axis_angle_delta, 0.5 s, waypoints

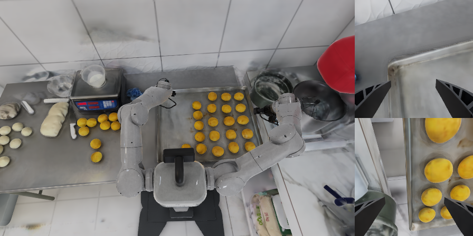R 451 -544 134, 34 14 -93, -1 99 15, 89. L 658 81 107, 56 0 -83, -18 -97 -13, 81. Camera -164 -6 1200, 49 1 -87, -3 -100 -2

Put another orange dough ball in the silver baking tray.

right position: 0.0 0.0 0.0; gripper: 8.9
left position: -4.5 23.9 1.9; rotation: 0.00 -0.11 0.99 24.9; gripper: 8.2
